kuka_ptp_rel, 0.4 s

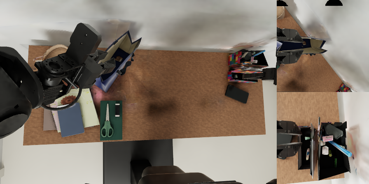R joints -92 -71 91 -68 -109 79 -17, 446 -526 89, 10 -1 -100, -7 -100 0, 24. L joints 56 107 90 -111 119 77 12, 450 226 329, 44 -37 -82, -64 -77 0, 23. Camera 301 204 848, 7 -16 -99, -1 -99 16

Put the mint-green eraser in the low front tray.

R: PTP_REL {A1 0.01, A2 0.04, A3 0.09, A4 0.02, A5 -0.07, A6 0.16, A7 -0.10}
R: GRIP(23.1)
L: GRIP(24.6)
